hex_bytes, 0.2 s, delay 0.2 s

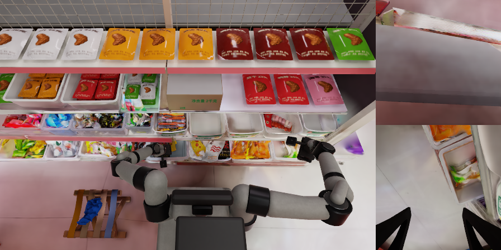R 577 1052 395, 4 99 11, 41 -12 90, 69. L -186 1354 524, -3 95 30, -99 2 -15, 73. Camera 1592, -1 88 47, 100 1 0

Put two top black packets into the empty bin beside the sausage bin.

80080080080080080039F7FC80983082F7767EF304
